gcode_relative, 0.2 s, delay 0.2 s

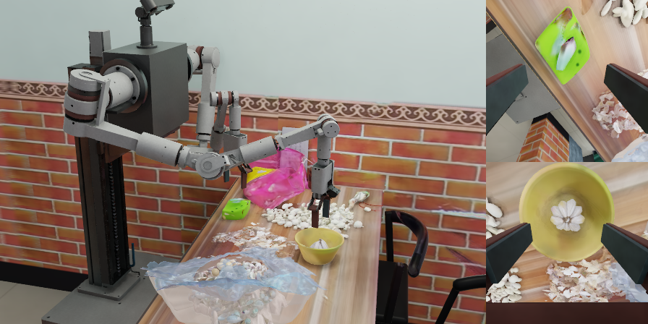R 620 -95 126, 0 0 -100, -18 -98 0, 74. L 269 95 125, 0 -1 -100, 91 -42 0, 78. Camera 942 -1678 904, -32 88 -34, 94 34 0

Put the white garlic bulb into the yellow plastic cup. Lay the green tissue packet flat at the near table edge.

M2
